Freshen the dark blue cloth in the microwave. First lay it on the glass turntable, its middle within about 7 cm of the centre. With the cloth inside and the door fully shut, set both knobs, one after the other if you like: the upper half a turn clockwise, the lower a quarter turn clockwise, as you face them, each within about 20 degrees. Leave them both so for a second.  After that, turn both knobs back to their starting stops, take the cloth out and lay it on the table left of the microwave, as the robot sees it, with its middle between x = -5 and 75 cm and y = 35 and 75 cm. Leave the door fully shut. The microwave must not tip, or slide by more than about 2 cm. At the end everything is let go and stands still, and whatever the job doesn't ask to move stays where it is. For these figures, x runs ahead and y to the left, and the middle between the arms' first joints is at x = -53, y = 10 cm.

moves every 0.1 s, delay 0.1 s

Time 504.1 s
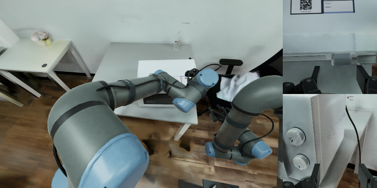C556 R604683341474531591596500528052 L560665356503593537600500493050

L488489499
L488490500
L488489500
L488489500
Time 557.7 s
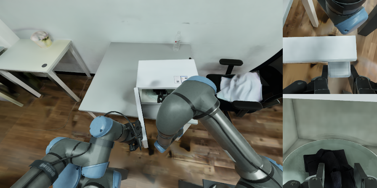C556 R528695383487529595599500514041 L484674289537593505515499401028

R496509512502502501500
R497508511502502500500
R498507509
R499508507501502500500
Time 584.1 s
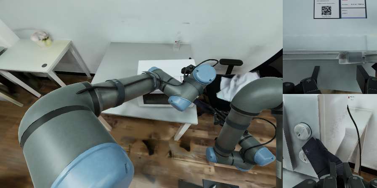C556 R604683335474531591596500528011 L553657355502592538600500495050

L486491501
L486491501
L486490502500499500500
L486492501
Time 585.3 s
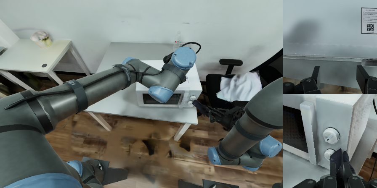C556 R589673334464551579591499542011 L527638358499593538600500501050

R452467497491493496490 L451465504499497500500
R451465498493494497490 L451465504
R449466498497498498490 L451465504500497500500
R449464500 L451465504500497500500
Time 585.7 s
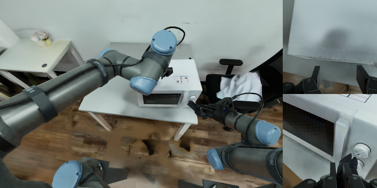C556 R571661333461562568587500550011 L509624359498593537600500505050

R447464500501502501490 L451466503500496500500
R447463500502502501490 L451465504
R446463500502503502490 L452464504500497500500
R446463500502503501490 L452464505
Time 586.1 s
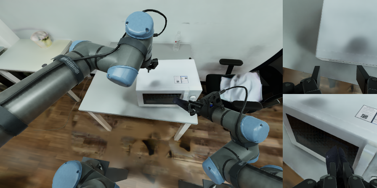C556 R552649333462561570588500548011 L492611361496593537600500509050

R446464500502503502490 L452464504500497500500
R446464499503503501490 L451464505500497500500
R446464500503503501490 L451464505500496500500
R446463500503503501490 L451465505500497500500
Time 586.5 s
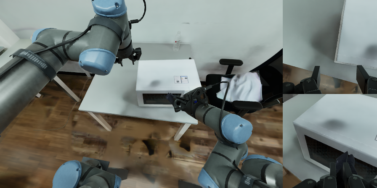C556 R532636333464559573590500545011 L474598362495593537599500513050

R446463500502503502490 L452465504500497500500
R446463499502503502490 L452464504
R446463499502503502490 L452464505500497500500
R447464499502503501490 L451464505500497500500
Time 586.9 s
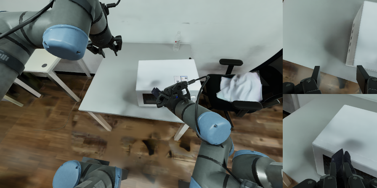C556 R513622333466556576591500541011 L456585364493593537599500516050

R447464500502503501490 L451464505500497499500
R446464500502503501490 L451464504500497499500
R466478500 L470478503
R485491499 L487491501
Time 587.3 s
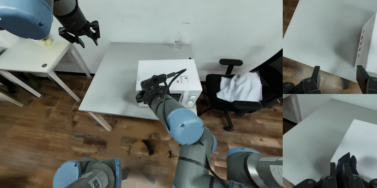C556 R494609333468553578593500537011 L439572366493593537598500520050

hold
hold
hold
hold
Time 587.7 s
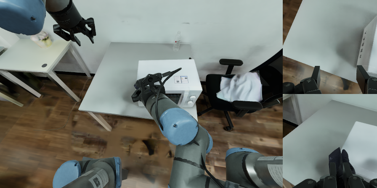C556 R492609333469553579593500537011 L437570366493593537598500521050

hold
hold
hold
hold
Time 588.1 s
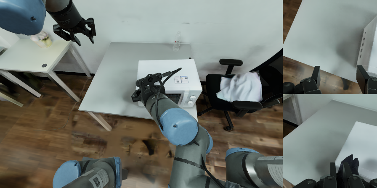C556 R492609333468553579593500537011 L437570366493593537598500521050

hold
hold
hold
hold
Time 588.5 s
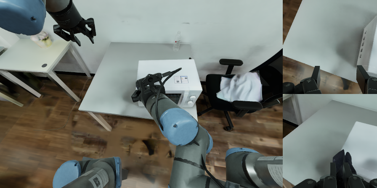C556 R492608333468553579593500537011 L437571366493593537598500521050

hold
hold
hold
hold
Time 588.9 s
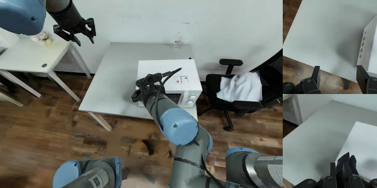C556 R492608333468553579593500537011 L437571366493593537598500521050

hold
hold
hold
hold
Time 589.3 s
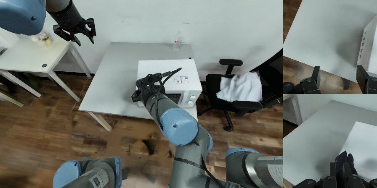C556 R492608333468553579593500537011 L437571366493593537598500521050

hold
hold
hold
hold
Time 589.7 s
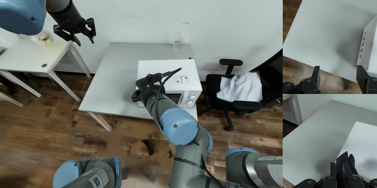C556 R492608333468553579593500537011 L437571366493593537598500521050

hold
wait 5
R497500502
R489500506
R477500513
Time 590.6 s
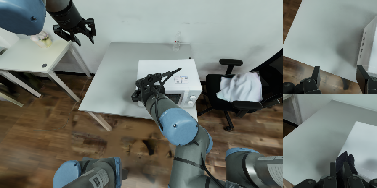C556 R491609333468553579593500537011 L437571366493593537598500521050

R465501520
R454505527500499500490
R444511534
R437519541499498500490
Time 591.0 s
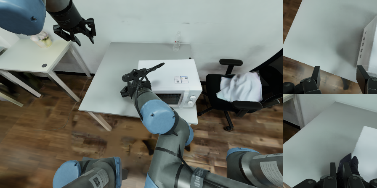C556 R478609341468553578593500538011 L437571366493593537598500521050

R433528547
R433538553499498500490
R433548556
R436559559500498499490
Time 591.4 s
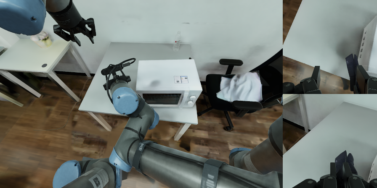C556 R454620358466554577592501539011 L437571366493593537598500521050

R441569559
R449577559500498500490
R458582557500498500490
R467585553
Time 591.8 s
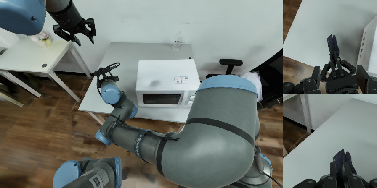C556 R433645380465554577591500541011 L437571366493593537598500521050

R476584547501498500490
R484580540
R490571533
R495560526500499500490
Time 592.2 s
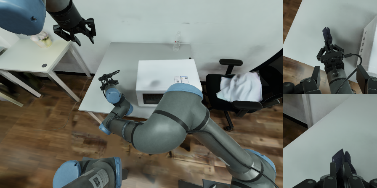C556 R424674396463553576590500543011 L437571366493593537598500521050

R498546518
R500529511
R500514505
R501505502
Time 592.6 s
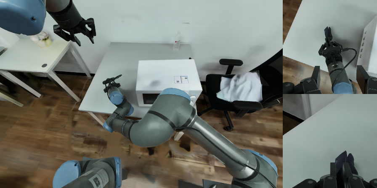C556 R423689402462553576590500544011 L437571366493593537598500521050

R501502501
hold
hold
hold
R502506498
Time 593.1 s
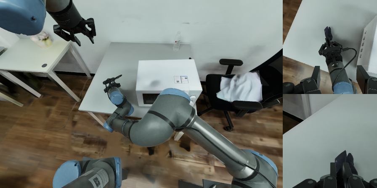C556 R423690402462553576590500544011 L437571366493593537598500521050

R503511495
R504515492
R503515491
R503515491
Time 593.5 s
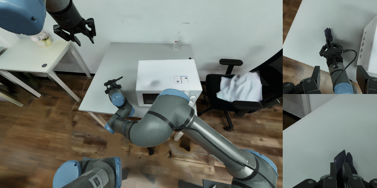C556 R424693401462553576590500544011 L437571366493593537598500521050

R504515492
R504515492
R503512493
R503512493
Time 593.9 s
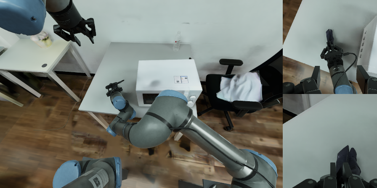C556 R425698398462553576590500544011 L437571366493593537598500521050

R503513492
R504515492
R503515491
R504515492
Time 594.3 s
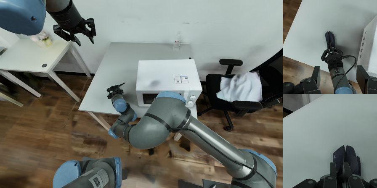C556 R427703396462553576590500544011 L437571366493593537598500521050

R503515491
R504514492
R503512493
R503511494
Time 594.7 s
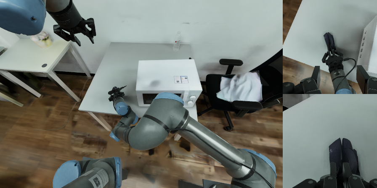C556 R428708393462553576590500544011 L437571366493593537598500521050

R502511494
R502510494
R502509494
R502508495
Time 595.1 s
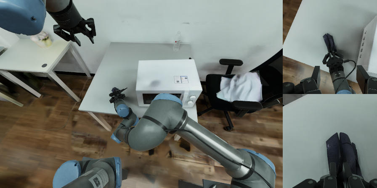C556 R429711391462553576590500544011 L437571366493593537598500521050

R502508495
R502508496
R501507496
R501506497
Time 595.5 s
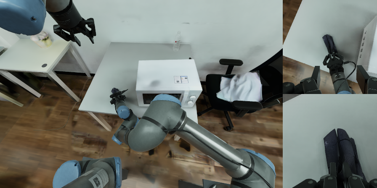C556 R430714390462553576590500544011 L437571366493593537598500521050

R501505497
R501505497
R501505497
R501505497
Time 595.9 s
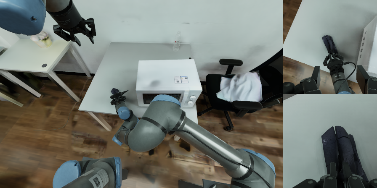C556 R430715389462553576590500544011 L437571366493593537598500521050

R501504497
R501504497
R501504497
R501505498
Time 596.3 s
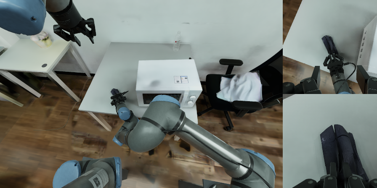C556 R430716388462553576590500544011 L437571366493593537598500521050

R501505498
R501505497
R501506497
R501506497
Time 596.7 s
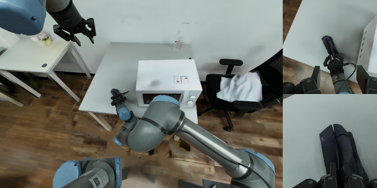C556 R430716388462552576590501544011 L437571366493593537598500521050

R501507497
R501507497
R501508496
R501507497
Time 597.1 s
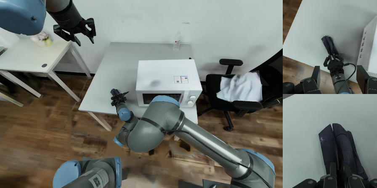C556 R430717388462552577590501544011 L437571366493593537598500521050

R501507497
R501507497
R501506497
R501506498
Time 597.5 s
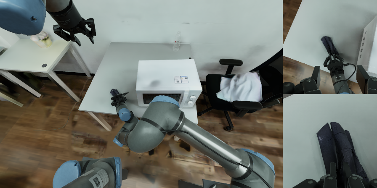C556 R431717387462552577590501544011 L437571366493593537598500521050

R501505498
R500504498
R500504498
R500504498
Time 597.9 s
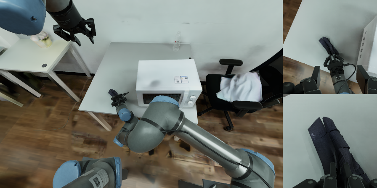C556 R431718387462552576590501544011 L437571366493593537598500521050

R500503498
R500503498500499499540
R500503499500499499540
R500503499500499499540
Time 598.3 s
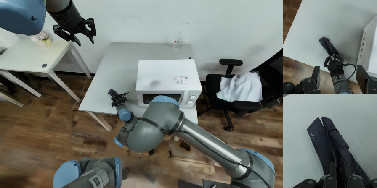C556 R431718387462552576590500544017 L437571366493593537598500521050

R500502499499500500531
R500501499500500500518
R500500500500500500505
hold
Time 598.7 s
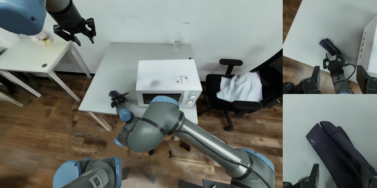C556 R431719387462553576589500545054 L437571366493593537598500521050

hold
hold
hold
hold
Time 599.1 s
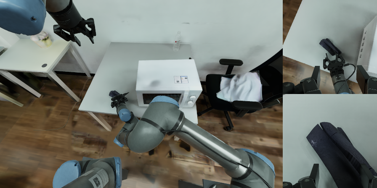C556 R431719387462553576589500545054 L437571366493593537598500521050

hold
hold
R504481493
R507462486
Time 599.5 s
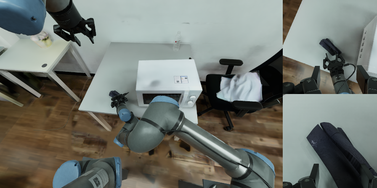C556 R431718387462553576589500545054 L437571366493593537598500521050

R509446481
R508445482
R509446482
R509446482
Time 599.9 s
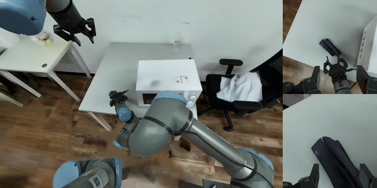C556 R434701381462553576589500545054 L437571366493593537598500521050

R505465488
R502485495
hold
hold
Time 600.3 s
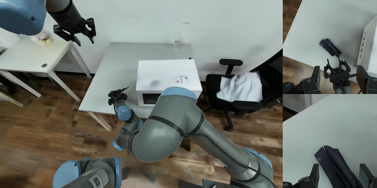C556 R436690377462553576589500545054 L437571366493593537598500521050

hold
hold
hold
hold
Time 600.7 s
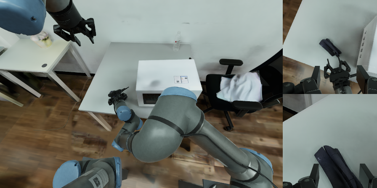C556 R436690377462553576589500545054 L437571366493593537598500521050

hold
hold
hold
hold
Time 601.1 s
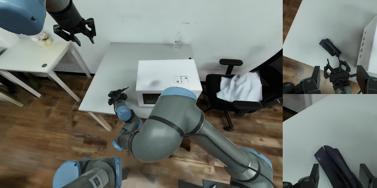C556 R436690377462553576589500545054 L437571366493593537598500521050

hold
hold
hold
hold
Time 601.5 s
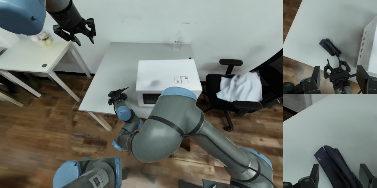C556 R436690377462553576589500545054 L437571366493593537598500521050

done
